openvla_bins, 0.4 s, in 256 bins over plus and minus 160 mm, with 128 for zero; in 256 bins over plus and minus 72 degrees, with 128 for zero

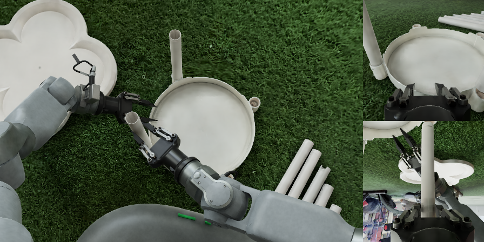R -108 16 1027, -66 -51 54, -68 71 -16, 28. L -83 -23 1265, 82 14 55, 2 96 -29, 41. Camera 1244, 0 -29 -96

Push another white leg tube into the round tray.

128 128 128 128 128 128 0 128 128 128 128 128 128 111
